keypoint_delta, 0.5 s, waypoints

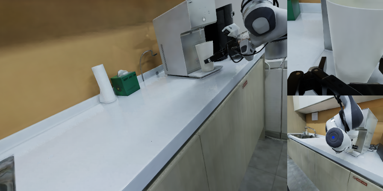R 311 175 825, -69 33 65, 69 1 73, 83. Camera 254, -9 32 94, 96 27 0

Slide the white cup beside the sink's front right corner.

R488506516504504504499503496
